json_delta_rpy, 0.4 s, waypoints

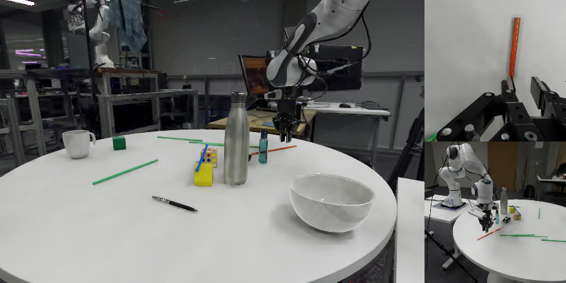R 547 -393 45, -4 0 -100, -93 36 3, 27. Camera 196 605 285, 57 -78 -24, -81 -59 0

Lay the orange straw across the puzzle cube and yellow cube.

{"arm": {"position": {"x": 6.3, "y": -8.1, "z": -31.0}, "rotation": {"roll": 0.1, "pitch": -1.7, "yaw": -2.3}, "grip": 0.29}}
